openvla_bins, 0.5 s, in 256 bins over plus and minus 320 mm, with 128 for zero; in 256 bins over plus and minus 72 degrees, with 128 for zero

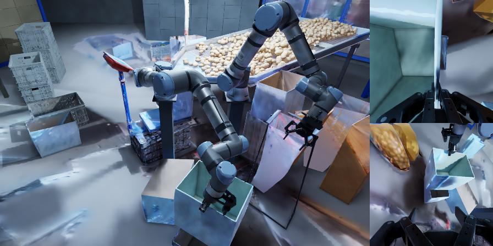R 535 110 1127, -52 81 27, -76 -58 28, 87. L 87 393 1046, -23 69 69, -53 50 -68, 10. Camera 1517, 0 -82 -57

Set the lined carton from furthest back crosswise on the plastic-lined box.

128 128 128 128 128 128 254 128 128 128 128 128 128 145
